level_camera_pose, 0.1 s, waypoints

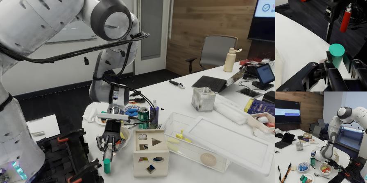R -129 568 512, -9 54 -84, -100 -4 8, 27. Camera 636, 0 44 90, 100 1 0
R468642378491554416400496508027

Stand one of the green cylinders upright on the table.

R469642378493554416400500508000
